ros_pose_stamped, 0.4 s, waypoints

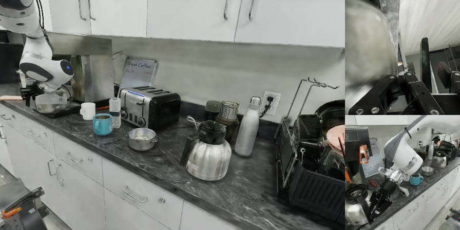R 324 635 110, -29 79 -54, -96 -22 19, 39. Camera 121 -472 396, 74 57 -34, 63 -77 9
pose: {position: {x: 0.3238, y: 0.6353, z: 0.1097}, orientation: {x: -0.658, y: 0.582, z: 0.421, w: 0.225}}
gripper: {position: 0.0395}

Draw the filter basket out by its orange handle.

pose: {position: {x: 0.3558, y: 0.6003, z: 0.2056}, orientation: {x: -0.608, y: 0.579, z: 0.427, w: 0.337}}
gripper: {position: 0.0393}
